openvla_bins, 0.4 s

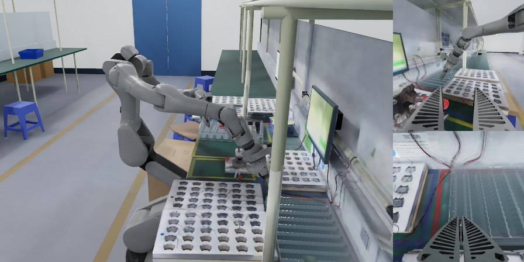R 344 254 1465, 54 81 25, -10 35 -93, 5. L 101 -35 1776, 24 49 -84, -97 8 -22, 70. Camera 818, 0 -94 -34

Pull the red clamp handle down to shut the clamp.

132 134 129 128 128 128 5 128 128 128 128 128 128 148
